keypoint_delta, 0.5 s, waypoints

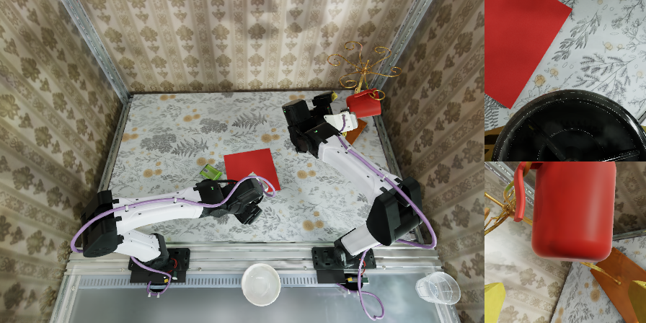R 282 639 539, 75 19 64, 36 69 -63, 92. L 0 814 308, 35 88 32, 67 0 -74, 61. Camera 933, -2 87 50, 100 2 0

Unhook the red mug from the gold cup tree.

R520515534532480474518488462 L504481586503493520505493505
